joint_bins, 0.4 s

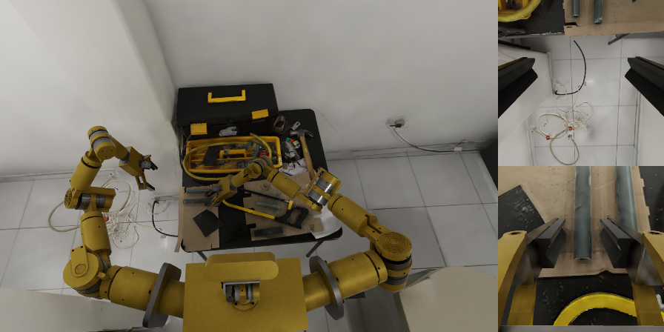R joints -33 100 48 -36 56 63 -49, 416 172 25, 0 61 -79, 100 -1 -1, 38. L joints 9 52 -45 -84 -84 119 33, 460 387 194, -1 -21 -98, -100 2 0, 90. Camera -102 -21 1358, 46 -1 -89, -6 -100 -1

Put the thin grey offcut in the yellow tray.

135 118 124 99 128 149 152 107 128 128 128 128 128 128 128 255
